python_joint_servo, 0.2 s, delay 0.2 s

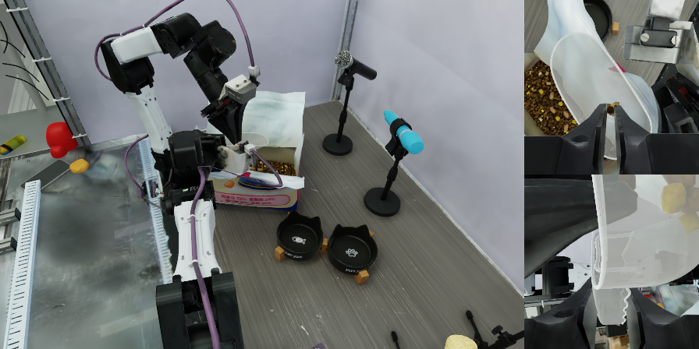R joints 81 71 55 5 20 85, 84 117 315, 46 87 -19, 4 -23 -97, 26. L joints -55 74 99 -70 5 6, 161 60 340, 32 -62 -71, -88 -47 1, 6. Camera 8 -529 843, 24 65 -72, 94 -34 0
right.servo_j([1.421, 1.247, 0.955, 0.090, 0.343, 1.486])
right.gripper.move(0.026)
left.servo_j([-0.951, 1.298, 1.723, -1.222, 0.091, 0.097])
left.gripper.move(0.006)

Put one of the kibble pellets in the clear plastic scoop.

right.gripper.move(0.000)
left.servo_j([-0.959, 1.333, 1.821, -1.255, 0.089, 0.081])
left.gripper.move(0.022)
